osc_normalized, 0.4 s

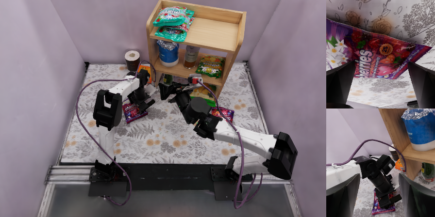R 297 8 356, 91 39 16, 42 -80 -43, 64. L 377 187 36, 3 0 -100, -76 -65 -2, 88. Camera -177 21 951, 51 1 -86, 0 -100 -2

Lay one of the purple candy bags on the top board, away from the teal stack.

[-0.055, -0.005, -0.119, -0.235, -0.099, 0.093, -0.43, -0.153, -0.213, 0.000, 0.012, 0.008, 0.230, -0.95]
